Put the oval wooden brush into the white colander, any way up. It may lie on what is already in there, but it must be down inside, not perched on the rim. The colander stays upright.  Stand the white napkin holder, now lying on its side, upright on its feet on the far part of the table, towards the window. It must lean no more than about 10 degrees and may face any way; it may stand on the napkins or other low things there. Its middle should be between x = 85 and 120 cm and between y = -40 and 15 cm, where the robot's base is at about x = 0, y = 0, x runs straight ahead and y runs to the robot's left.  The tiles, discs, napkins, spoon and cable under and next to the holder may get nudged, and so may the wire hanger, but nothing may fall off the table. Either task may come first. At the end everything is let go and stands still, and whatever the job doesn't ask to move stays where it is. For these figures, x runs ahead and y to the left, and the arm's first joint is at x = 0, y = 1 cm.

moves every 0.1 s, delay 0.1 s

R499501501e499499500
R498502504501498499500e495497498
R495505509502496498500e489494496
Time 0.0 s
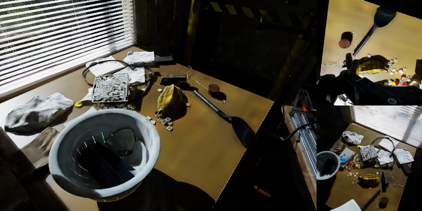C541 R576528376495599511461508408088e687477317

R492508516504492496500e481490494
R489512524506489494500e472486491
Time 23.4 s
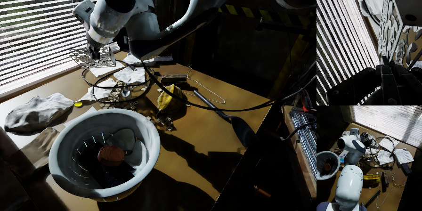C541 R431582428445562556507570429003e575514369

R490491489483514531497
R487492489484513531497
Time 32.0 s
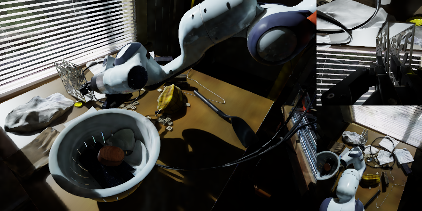C541 R423616417430547554441505420019e567540365

R501497499
R501498499
R501498499
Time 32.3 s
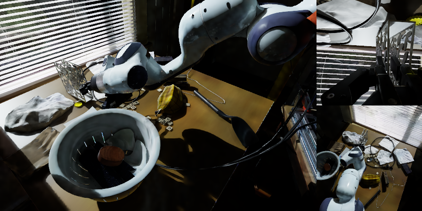C541 R423616417430546554441505420019e567540365

hold
hold
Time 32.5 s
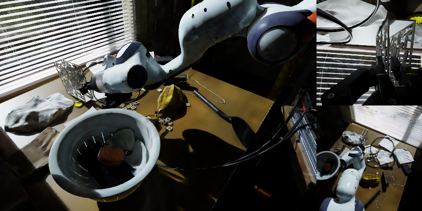C541 R423615417430546554441505420019e567540365

R502501499
R502501499
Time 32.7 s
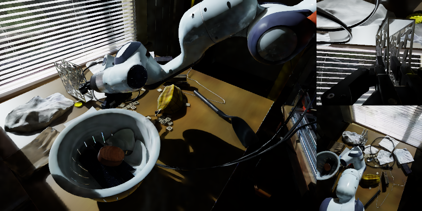C541 R423616417430546554441505419019e567539365

R502501500
R502501500
hold
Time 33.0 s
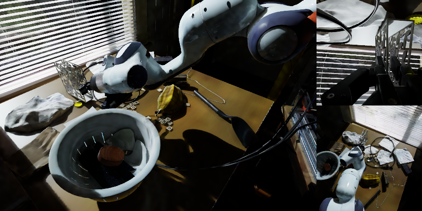C541 R423616416430547554441505419019e567539365

hold
hold
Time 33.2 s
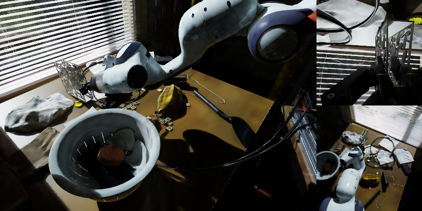C541 R424616416430547554441505419019e567539365

hold
hold
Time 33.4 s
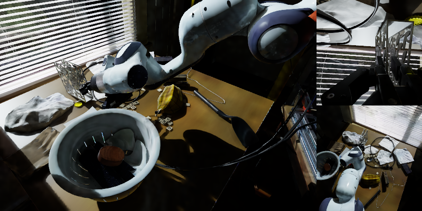C541 R424616416430547554441505419019e567539365

hold
R505496498
R510493494
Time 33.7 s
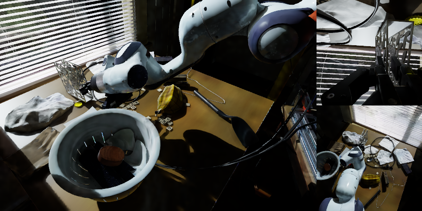C541 R424616416430547554441505419019e567538365

R514490490
R516487487
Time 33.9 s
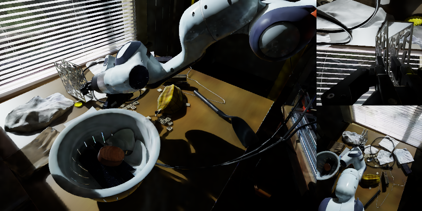C541 R425615415430547554442505419019e567535364

R519484485
R522482483
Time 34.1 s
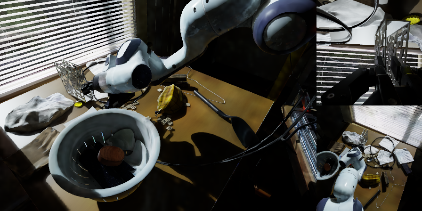C541 R427613414429546553442505419019e568530363

R527477484
R531472485
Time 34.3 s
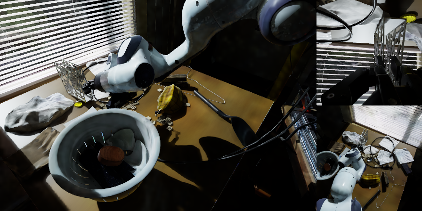C541 R430611411429546553442505419019e569524362

R536466490501501499512
R539461493501501499512
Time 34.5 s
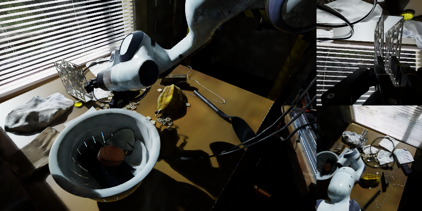C541 R433607410429546553442505419021e570517361

R540460495501501499540
R540460495500501500540
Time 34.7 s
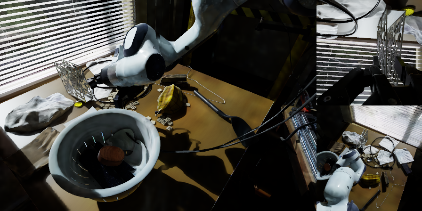C541 R440599410430547554442505419037e575507360

R529472496500501500540
R519484496500501500540
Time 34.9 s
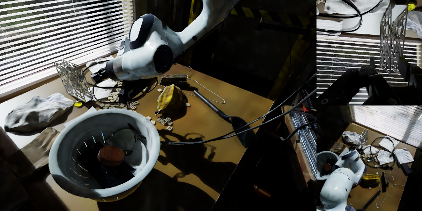C541 R444595410430547554441505419052e577502359

R509494496501501500537
R501500496501501500527
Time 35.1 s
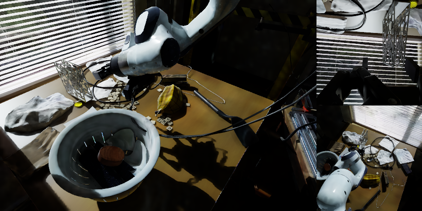C541 R447594410430547554441505419071e579499359

R497501497501500501517
R494500497501500501508
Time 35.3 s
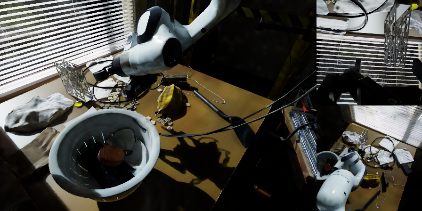C541 R447594410431547554441505420088e579498359

R493498497
R494499498
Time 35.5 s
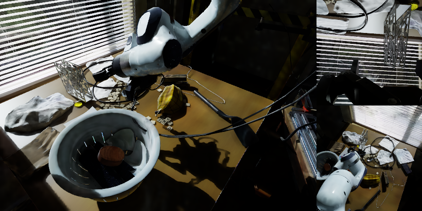C541 R447594409430547555441505420088e579498359

R495500499
R497500501
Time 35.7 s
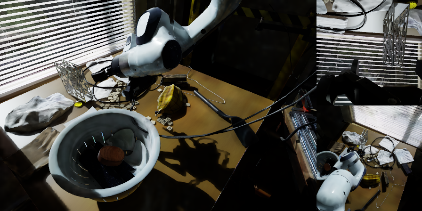C541 R446594408430546555441505420088e579498359

R497501502
R498501502
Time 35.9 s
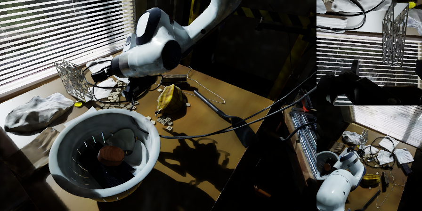C541 R446594409430546555440505420088e579498359

R498501502
R497501502
R497501501
R497501501
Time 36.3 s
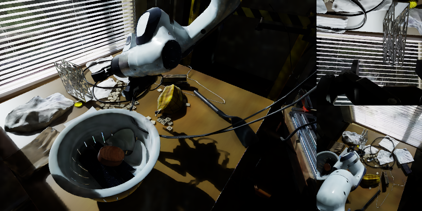C541 R446593409430546555440505420088e579498359

R498502500
R499502500
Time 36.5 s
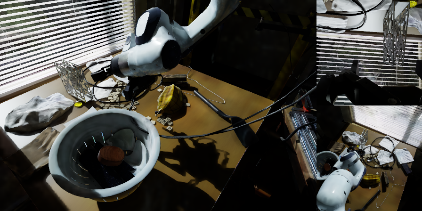C541 R446594409430546555440505420088e579499359

hold
hold
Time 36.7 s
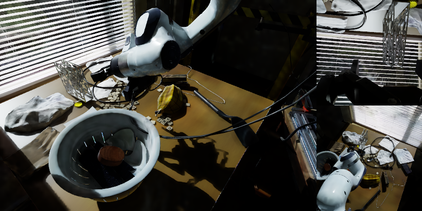C541 R446594409430546555441505420088e579499359

hold
hold
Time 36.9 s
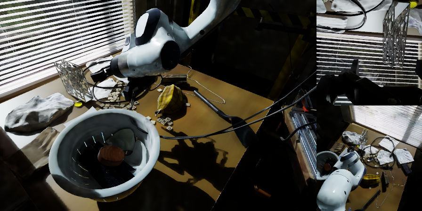C541 R446594409430546555441506420088e579499359

hold
hold
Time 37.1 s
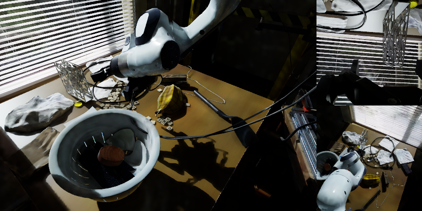C541 R446594409430546555441506420088e579499359

done
